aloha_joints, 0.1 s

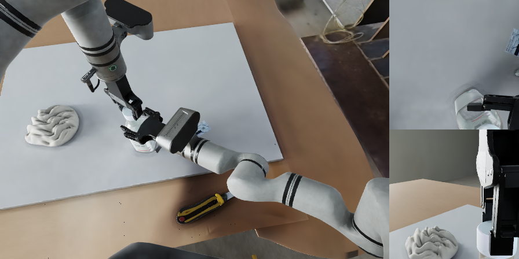R joints 61 110 -148 -66 -102 6 163, 393 224 169, 36 90 -26, 93 -37 0, 55. L joints -72 -73 109 62 101 110 -191, 391 220 227, -1 0 -100, -42 -91 0, 37. Camera 128 17 708, 44 8 -89, 17 -99 0
[-1.263, -1.273, 1.901, 1.079, 1.759, 1.925, -3.341, 0.59, 1.062, 1.928, -2.588, -1.156, -1.786, 0.097, 2.841, 0.87]

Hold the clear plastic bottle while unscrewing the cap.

[-1.295, -1.253, 1.890, 1.057, 1.747, 1.951, -3.332, 0.51, 1.062, 1.928, -2.588, -1.157, -1.786, 0.097, 2.841, 0.61]
